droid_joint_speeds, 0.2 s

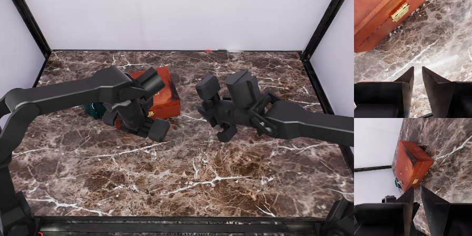R joints 48 90 58 -1 0 89, 307 -60 167, 55 62 -56, -37 -42 -83, 11. L joints -48 110 88 -60 0 -26, 262 112 89, 8 -10 -99, -37 -93 6, 13. Camera -121 0 721, 58 1 -82, 2 -100 0

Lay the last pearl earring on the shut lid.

[0.00, 0.00, 0.00, 0.00, 0.00, 0.00, 0.86, -0.44, -0.47, -0.91, 0.26, -0.02, -0.23, 0.83]
